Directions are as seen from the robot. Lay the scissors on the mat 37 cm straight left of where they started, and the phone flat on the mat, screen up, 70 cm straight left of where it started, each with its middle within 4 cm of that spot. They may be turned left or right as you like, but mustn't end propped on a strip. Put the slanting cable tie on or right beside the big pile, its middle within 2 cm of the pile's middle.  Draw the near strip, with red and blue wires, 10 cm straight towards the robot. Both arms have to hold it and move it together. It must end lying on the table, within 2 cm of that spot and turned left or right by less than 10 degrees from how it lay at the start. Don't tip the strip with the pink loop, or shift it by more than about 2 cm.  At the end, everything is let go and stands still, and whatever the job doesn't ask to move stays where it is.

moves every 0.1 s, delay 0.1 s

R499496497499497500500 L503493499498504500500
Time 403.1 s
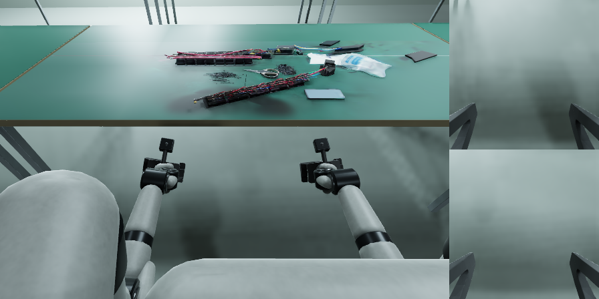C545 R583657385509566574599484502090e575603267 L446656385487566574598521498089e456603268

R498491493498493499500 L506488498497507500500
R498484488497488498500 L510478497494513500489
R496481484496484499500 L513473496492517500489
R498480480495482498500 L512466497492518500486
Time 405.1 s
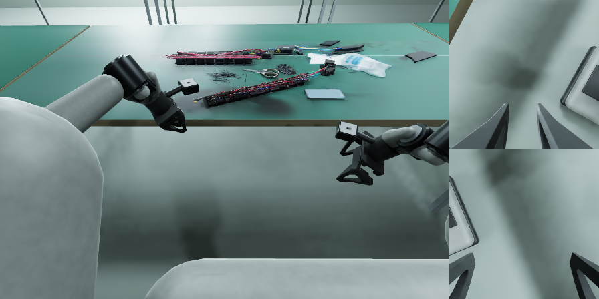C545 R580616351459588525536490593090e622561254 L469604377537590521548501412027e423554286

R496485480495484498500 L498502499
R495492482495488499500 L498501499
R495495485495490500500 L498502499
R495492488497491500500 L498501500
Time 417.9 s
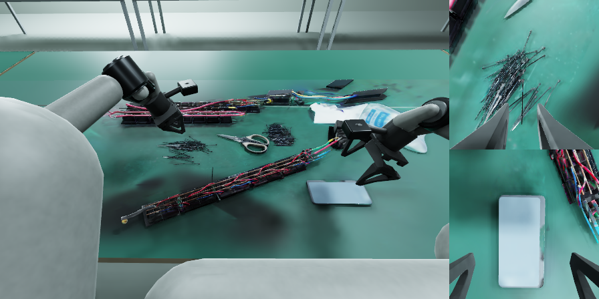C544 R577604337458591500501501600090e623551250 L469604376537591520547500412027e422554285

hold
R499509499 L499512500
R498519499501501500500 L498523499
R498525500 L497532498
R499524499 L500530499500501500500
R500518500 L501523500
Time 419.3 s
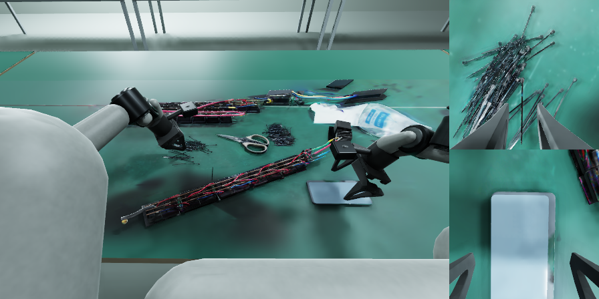C544 R575619336458591500501500600090e623538258 L467621376538591519546500411027e424561284

R501506501 L501509500500501501500
R501505500 L501506500
R500503500 L501502501
R500500502 L501499502
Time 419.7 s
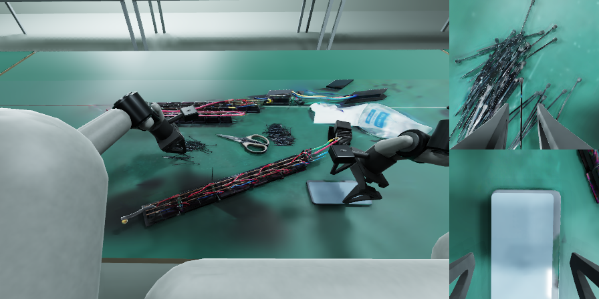C544 R575622336458591500501501600090e623537259 L467624376537591519545500411027e425562284

R501499502
R501500502
R501500502
R501500502
hold
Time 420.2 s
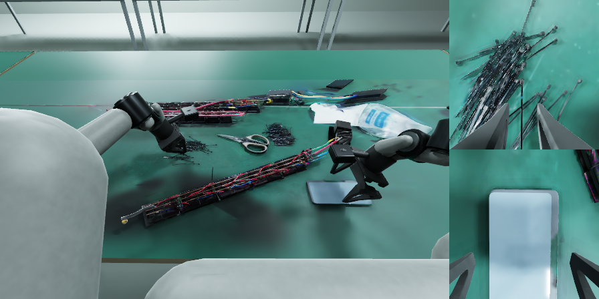C544 R575622337458591500502500600090e623537260 L467624376537591519545500411027e425562284

hold
R500500501500501500500 L502502501500500500486
R500501501 L504503503500500500486
L504503502500500499493
R501503500 L505502502
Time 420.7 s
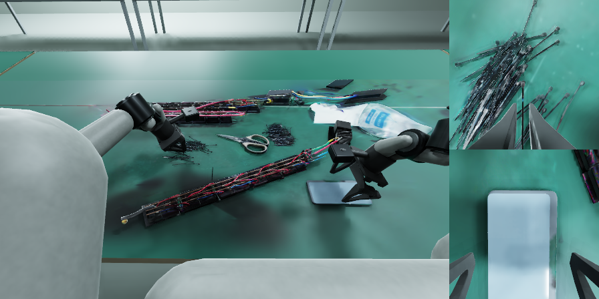C544 R575622337458591501502500600090e623536260 L468625376537591519545500411012e426563285

R500503500 L505503502
L504502502
R500501500 L504503503
R500502501 L504504504
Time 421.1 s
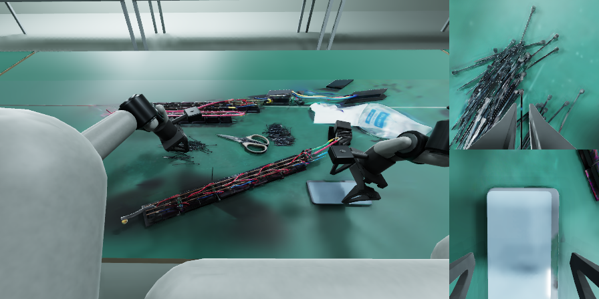C544 R575623337458591501502500600090e622536261 L469626377538591519545499411012e427564285

L504502503
R499502499 L503500502
R499502499 L499501501
R499503500 L499502501
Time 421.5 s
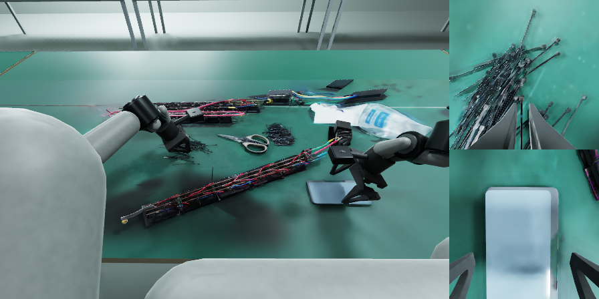C544 R575623337458591501503500600090e622536261 L471627378538591518545499411012e428565286

R499504500 L499503501
R500504500 L499503501
R500504499 L500504500
R500504499 L500504500
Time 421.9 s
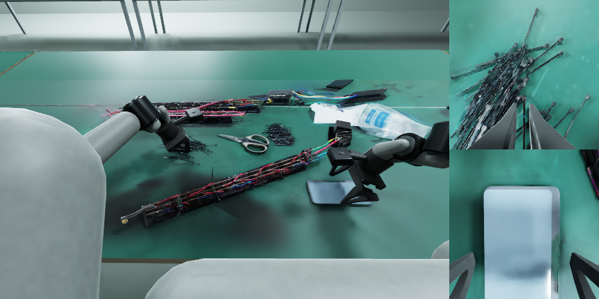C544 R575625337458591501502500600090e622536262 L470628378538591519545500411012e428565286

R500503500 L500505500
R499503500 L500505500
R500500500 L500500500
R500500500 L500500500
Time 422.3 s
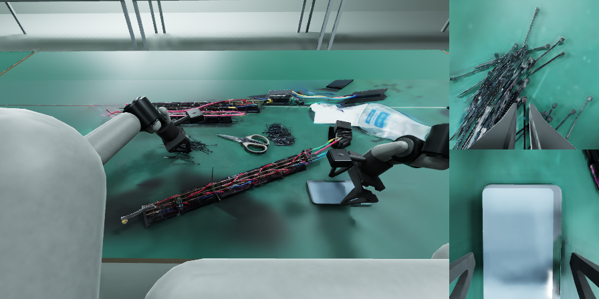C544 R575626337458591501502500600090e622536262 L471628378538590519545500411012e428565286

hold
hold
L500501500500500500488
L500501500500500500488
hold
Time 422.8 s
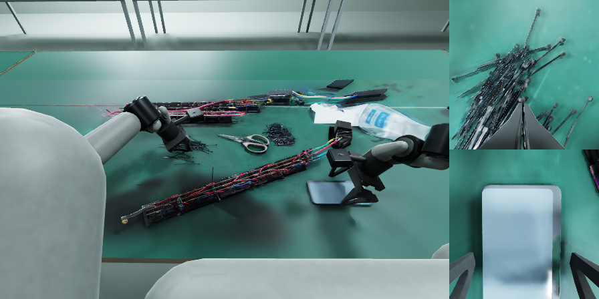C544 R575626337458591501502500600090e622536262 L471628379538590519545500411001e428565287

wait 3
L501495501
L501489502
L504488510
L505487517
L508490517
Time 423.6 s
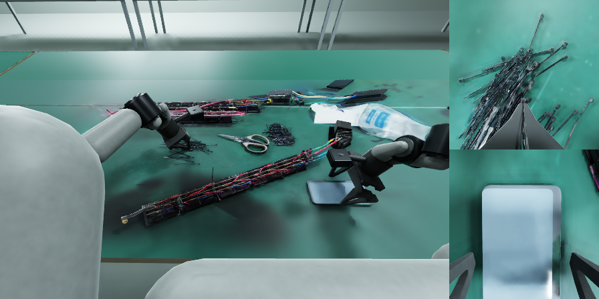C544 R575626337458591501503500600090e622536262 L471626381538591519546500411001e429564288

L507493510
L505496508
L504497509
L504497509
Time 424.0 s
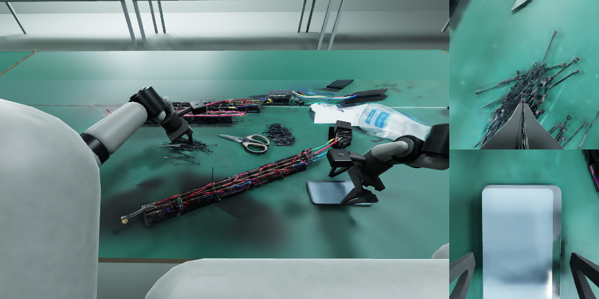C544 R575626337458591501503500600090e622536262 L472625385537591519546500411001e433563292

L506496508
L505496508
L504497508
L504497507
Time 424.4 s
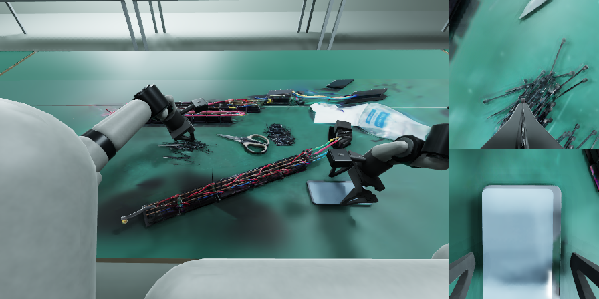C544 R575626337458591501503500600090e622536262 L473625388537591519546500411001e435563294

L503496504
L502495503
L501495502
L500496502
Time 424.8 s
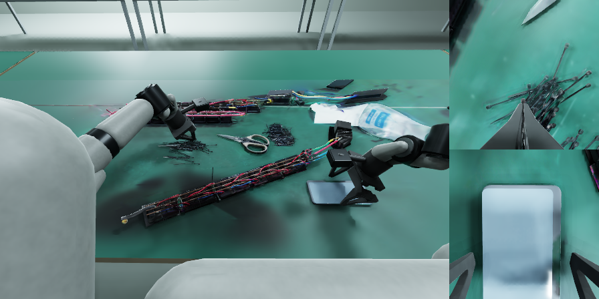C544 R575626337458591501503500600090e622536262 L474626389538591519546500411001e437563295

L501496501
L501496501
L501496501
L500498501
hold
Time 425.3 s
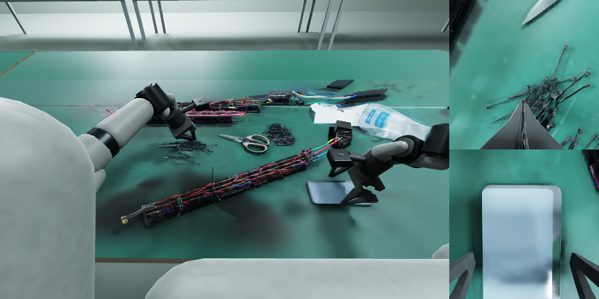C544 R575626337458591501503500600090e622536262 L474625389538591519545500411001e437563295

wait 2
R500502500
R501505499
R500505499
R500504500
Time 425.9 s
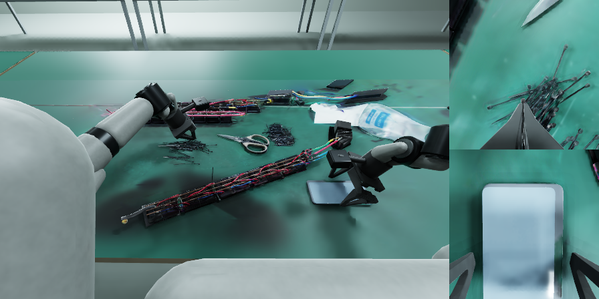C544 R575627336458591500502501600090e622536263 L474625389538591519545500411001e437563295

R500503501
R500503501
R500503501
R500503501
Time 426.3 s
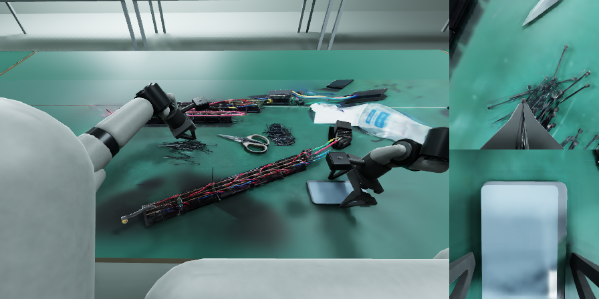C544 R575628336458591500502501600090e621536263 L474625389538591519545500411001e437563295

R500503501
R500503500
R500504500
R500500500
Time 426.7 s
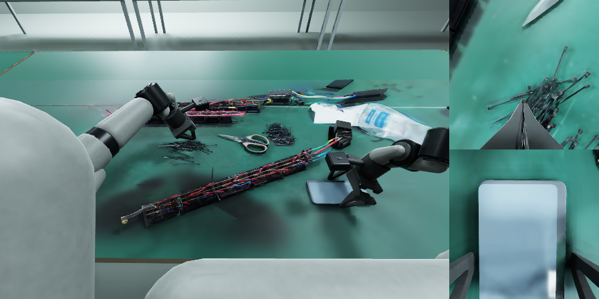C544 R575629337458591501502500600089e621536264 L474625389538591519545500411001e437563295

R500500500
hold
hold
R500500500500500500460
R499499500500500500460
